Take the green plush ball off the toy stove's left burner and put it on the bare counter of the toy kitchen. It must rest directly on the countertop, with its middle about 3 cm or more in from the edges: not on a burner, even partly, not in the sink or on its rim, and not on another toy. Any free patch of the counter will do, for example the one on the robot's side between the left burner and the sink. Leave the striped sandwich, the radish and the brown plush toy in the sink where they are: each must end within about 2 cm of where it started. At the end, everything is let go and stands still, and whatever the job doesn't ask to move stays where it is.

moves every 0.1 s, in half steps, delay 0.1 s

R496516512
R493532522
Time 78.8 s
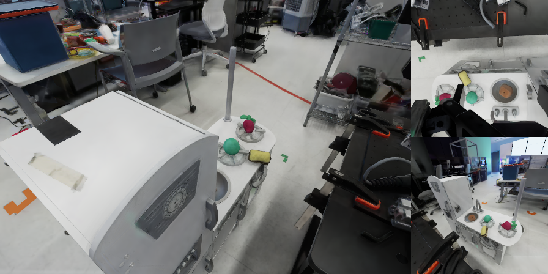C541 R563513321513599510434516427086e663414277

R486554539498500502500
R482574557
R486574559
R484578563498498502500
R482578563
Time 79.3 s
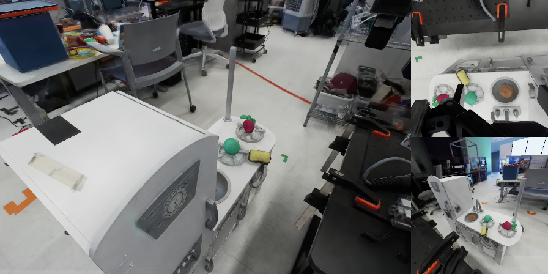C541 R560523327512599508433514427086e657413283

R482578563
R483582565500496504500
R483584565
R483584565498496504500
R483584565
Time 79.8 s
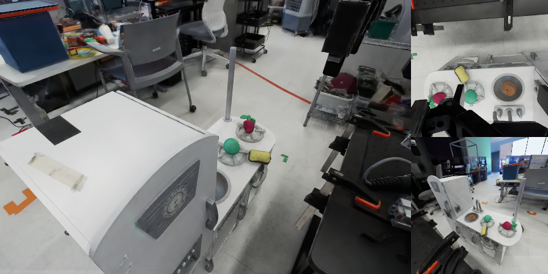C541 R557536337510599507433512427086e648414291

R481582565
R477580565498496504500
R473580567
R473582567
R473582567498496502500
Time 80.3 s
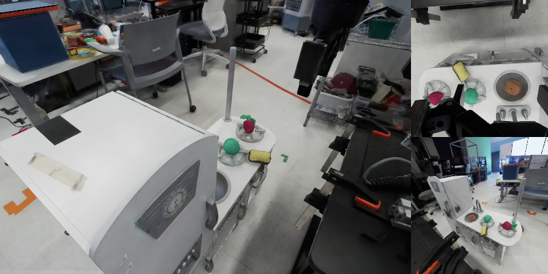C541 R554552348508599506433510426086e636417304

R473582567498498504500
R473584567
R473582569498498504500
R473584567
R473584567498496504500
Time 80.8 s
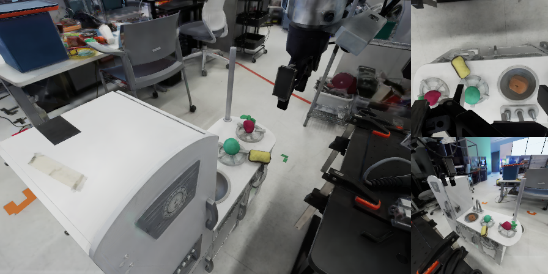C541 R550567358507600504433508426086e626424317

R473584567498496504500
R473584567498496504500
R473584569498496504500
R473584569498496504500
R473584569498496504500
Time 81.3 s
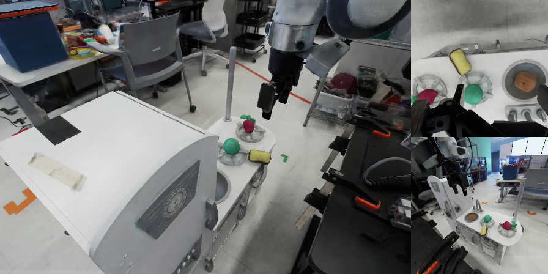C541 R547580367505600502433505426086e618433327

R473586569500496504500
R473586569500496504500
R473586569500496504500
R473586569500496504500
R473586569500496504500
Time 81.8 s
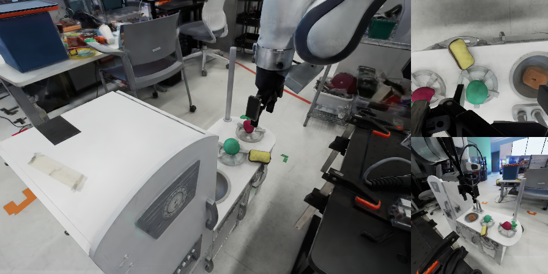C541 R543596379504600501433503426086e611447338

R473586569500496506500
R473586569500496506500
R475580565500496504500
R476572559
R478562553
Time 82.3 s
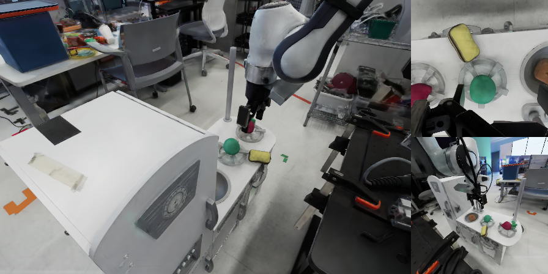C541 R539611389502600500433501425086e607461345

R482552545
R487540537
R493532530
R497526526
R499520524
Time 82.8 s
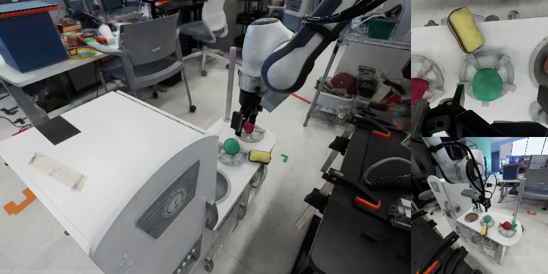C541 R536618394500600500434500425086e605471348

R501518522
R503516520
R503516518
R505516518
R505512514
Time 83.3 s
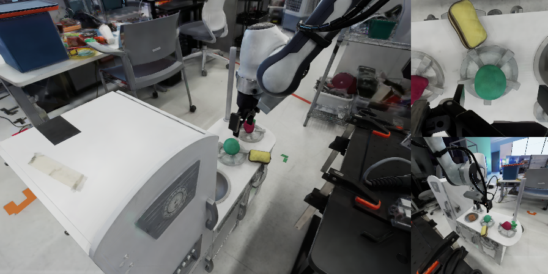C541 R535621396500600501434500425086e605474349

R506508512
R508504508
R508502506
R510500506
R508500506
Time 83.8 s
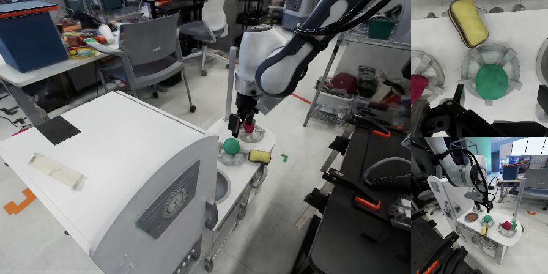C541 R535622397500600500434501425086e605476350

R506500504
hold
hold
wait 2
R486516507
R473532515
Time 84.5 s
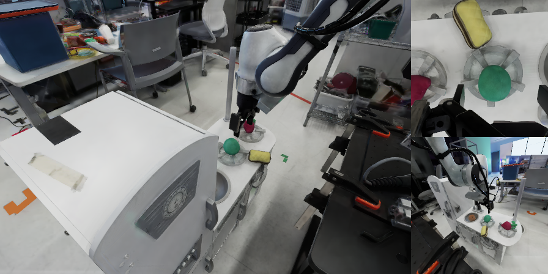C541 R536622398501600500435501424086e604478350

R463558521
R455578524
R451588524
R457590518
R465584515498500504500
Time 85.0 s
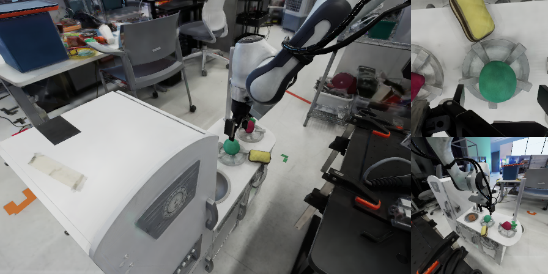C541 R532633402502600500435502424086e603490350

R470572511
R476558509
R478538505
R480528501
R480524499
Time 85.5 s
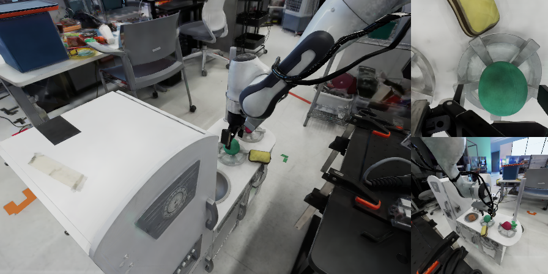C541 R530644404501600500435501424086e602503350

R482522497
R484522495
R486520493
R486518493
R486518493
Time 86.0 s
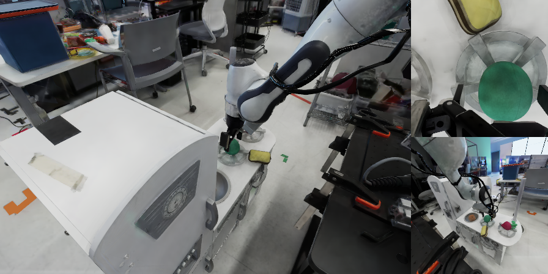C541 R530648404501600501435501424086e602508349

R486514493
R488510492
R488506490498500502460
R488502490498500502460
R488500490498502502460
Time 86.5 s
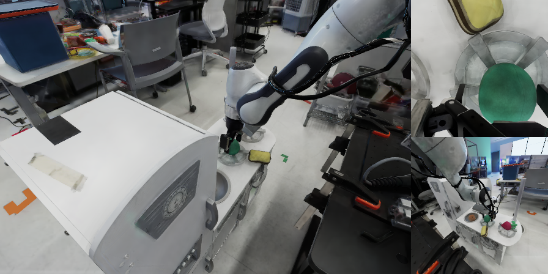C541 R529650404501600501435501424078e602511348

R488500490498502502460
R492500492498502502460
R496500496498500500460
R500502498500500500460
R500502500500500500460
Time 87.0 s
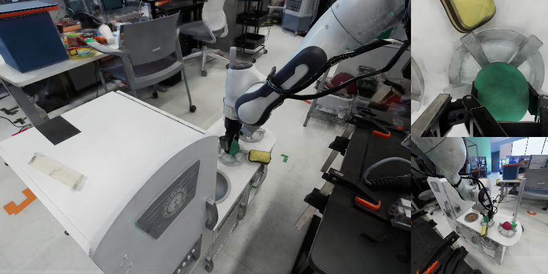C541 R528649403501600500435500424054e602511348

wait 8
R504482492
R503466482
R510456454
R515450427
R524446407
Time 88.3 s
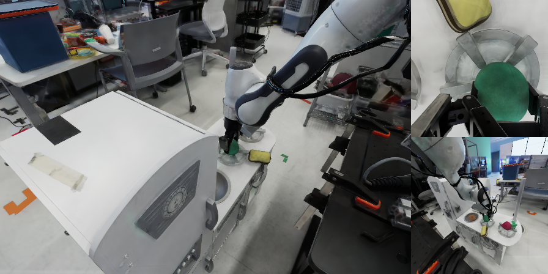C541 R527648400499600500436500423054e600507347

R534456393
R540466386
R544474392
R539474418
R534486437
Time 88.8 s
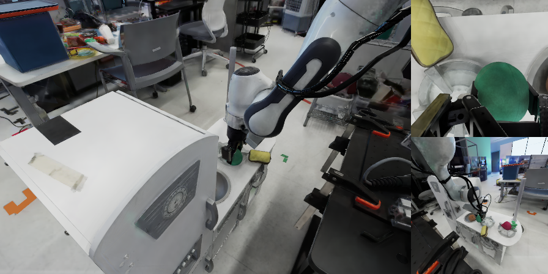C541 R529646384500600499436499423054e597497345

R528494451
R522500457
R518502461
R513504471
R509506480
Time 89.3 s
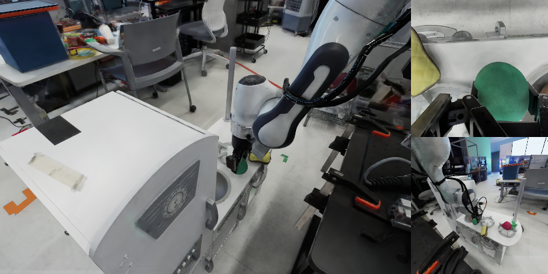C541 R532649376501600499435500424054e595494343

R505508486
R504510490
R502512490
R498512492
R496514494
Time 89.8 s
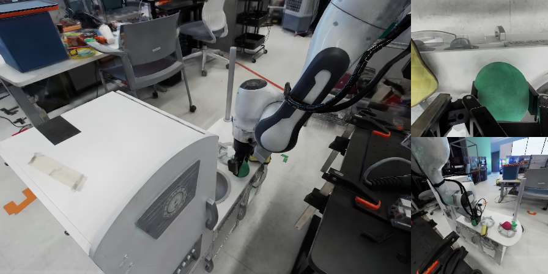C541 R534651375502600499435500424054e595495343

R494510496
R492506496
R492502496
R492500496
R492498496
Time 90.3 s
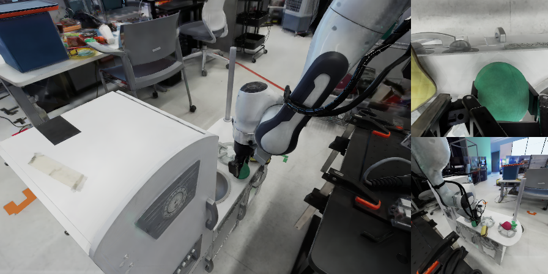C541 R534652375502600498435500424054e595497343

R492498498
R494498496
R498500496
hold
hold
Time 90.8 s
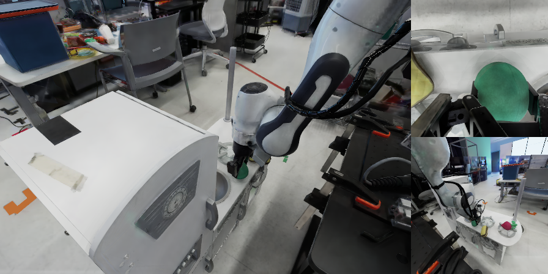C541 R533652375501600500435500424054e595497343

hold
hold
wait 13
R500496500500500500533
R500496500500500500533
R500496500500500500533
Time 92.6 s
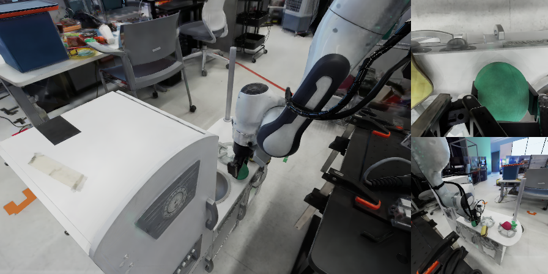C541 R533652374500600500435500424057e595497343

R500496500500500500526
R500490500500500500517
R502482500500500500508
R502456498
R504430498
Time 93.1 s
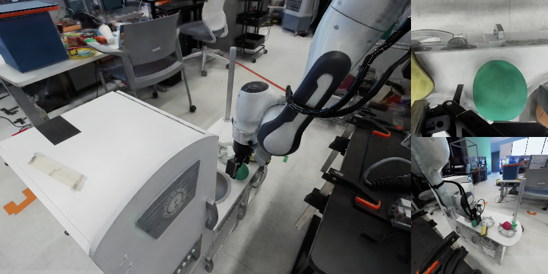C541 R533651375500600500435500424087e595494343

R510400492
R517378485
R533370471
R548370456
R544406458
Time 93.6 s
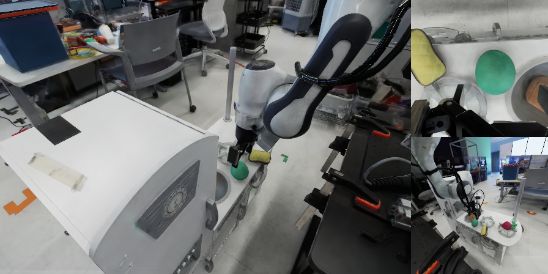C541 R534632374500600501435501424087e597478342

R533442469
R519474481
R506494492
R498502496
R494504500
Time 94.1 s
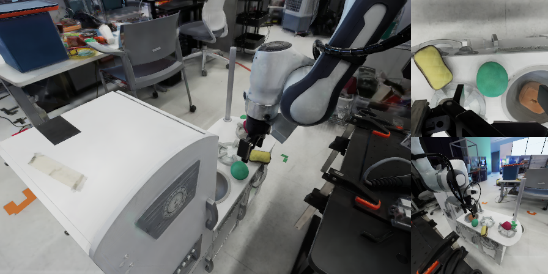C541 R540624369501600500435501424087e599467340

R492502502
R492502502
R492502502
R494502502
R494504504
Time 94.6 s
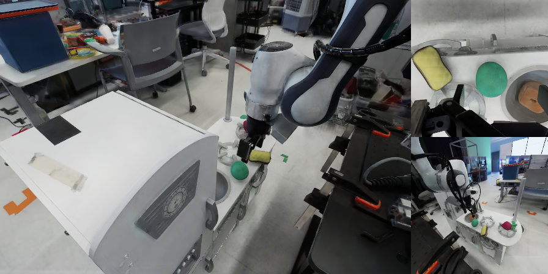C541 R539624369500600500435500424087e599467340

R494504504
R496504504
R498504502
R498506500
R500506500
R500506500
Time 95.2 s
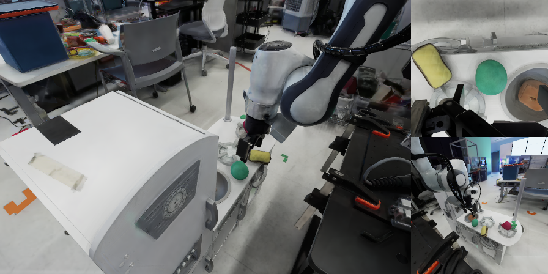C541 R538624370500600500435500424087e599467340

hold
hold
hold
hold
hold
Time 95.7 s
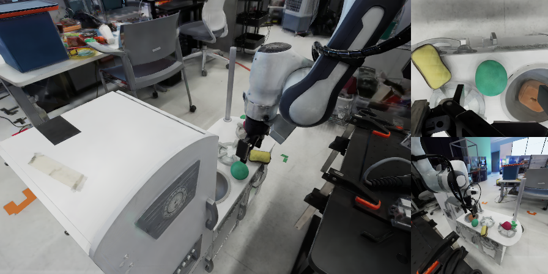C541 R538625370500600500435500424087e599468340

hold
hold
hold
hold
hold
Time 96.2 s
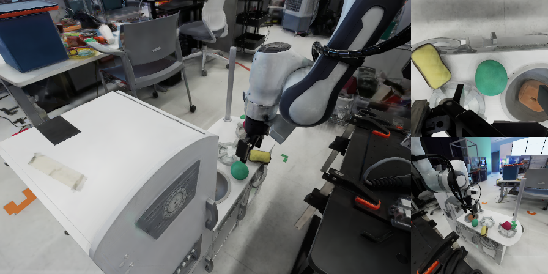C541 R538625370500600500435500424087e599468340

hold
hold
hold
hold
hold
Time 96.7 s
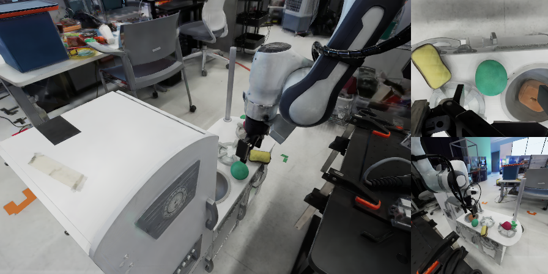C541 R538625370500600500435500424087e599468340

done
